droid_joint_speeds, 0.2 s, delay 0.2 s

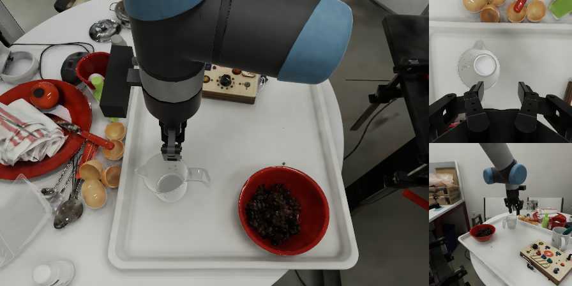R joints -187 -64 116 -148 -89 -11, 565 71 147, 10 0 -99, 7 -100 1, 50. Camera 485 292 568, 3 -45 -89, -100 -6 0

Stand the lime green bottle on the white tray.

[-0.17, 0.37, -0.76, 0.51, 0.00, -0.41, 0.42]
